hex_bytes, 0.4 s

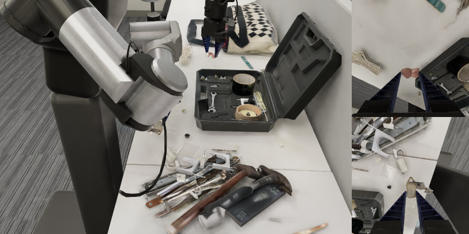R -59 589 812, 0 100 0, -100 0 -8, 27. L 145 588 1309, 0 100 -1, 63 -1 -78, 50. Camera 670, -1 57 82, 100 1 0

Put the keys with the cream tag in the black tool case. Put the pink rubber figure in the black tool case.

5BA38578C8797C5810FFF5F7AB0785800800800EA7
